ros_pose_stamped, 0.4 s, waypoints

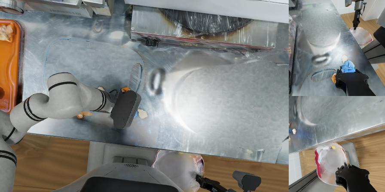R -25 -267 -62, 8 48 -87, -16 -86 -49, 4. L 216 33 32, -12 -39 -91, -95 30 -1, 38. Camera 278 15 808, -2 -4 -100, 12 -99 4
right_pose: {position: {x: -0.0246, y: -0.2667, z: -0.0618}, orientation: {x: -0.963, y: 0.090, z: -0.019, w: 0.253}}
right_gripper: {position: 0.0040}
left_pose: {position: {x: 0.2160, y: 0.0331, z: 0.0322}, orientation: {x: 0.578, y: -0.789, z: 0.126, w: 0.167}}
left_gripper: {position: 0.0376}

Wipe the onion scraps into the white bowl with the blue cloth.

right_pose: {position: {x: -0.0056, y: -0.2482, z: -0.0616}, orientation: {x: -0.963, y: 0.086, z: -0.022, w: 0.253}}
right_gripper: {position: 0.0000}
left_pose: {position: {x: 0.2137, y: 0.0311, z: 0.0238}, orientation: {x: 0.579, y: -0.788, z: 0.124, w: 0.168}}
left_gripper: {position: 0.0000}
